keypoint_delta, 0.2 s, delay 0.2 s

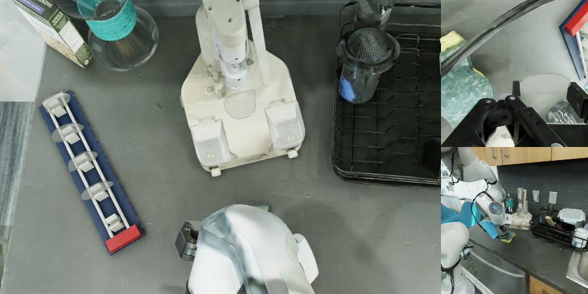R -111 806 121, -49 72 50, -79 -60 10, 57. Camera 888, -10 95 31, 99 10 0

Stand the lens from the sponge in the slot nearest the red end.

R474497511457477493535518508
